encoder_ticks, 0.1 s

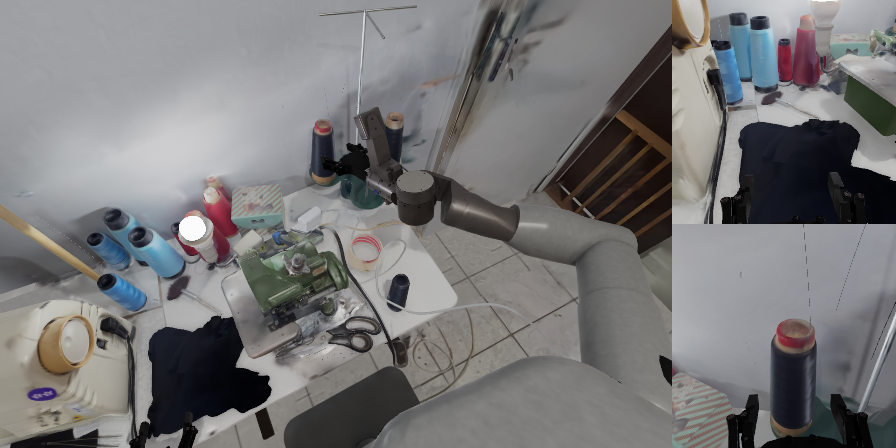R joints 58 52 -66 -104 82 17 -39, 620 -184 236, 92 17 -34, 17 -98 -5, 69. L joints 66 10 -33 -127 -27 -8 -33, 265 341 107, 93 -25 -26, -26 -97 0, 70. Camera 123 65 815, 47 -23 -85, -44 -90 0
2706,2644,1296,866,2979,2245,1601,69,2804,2156,1669,598,1745,1961,1673,70

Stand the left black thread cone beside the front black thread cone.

2750,2634,1264,866,2991,2264,1565,70,2804,2156,1669,598,1745,1961,1673,70
